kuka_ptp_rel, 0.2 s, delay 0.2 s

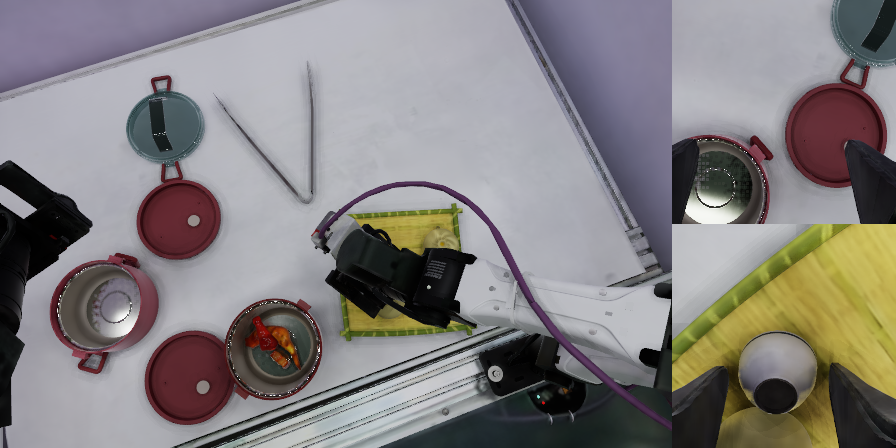R joints 48 89 43 -15 4 12, 211 -76 25, 35 30 -89, 58 -81 -5, 55. L joints -7 77 74 -32 -15 -17, 392 292 263, 81 16 -57, 26 -96 9, 82. Camera 156 -4 755, 22 -8 -97, -34 -94 0

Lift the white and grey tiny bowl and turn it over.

R: PTP_REL {A1 0.14, A2 0.04, A3 0.17, A4 -0.15, A5 0.28, A6 0.14}
R: GRIP(46.8)
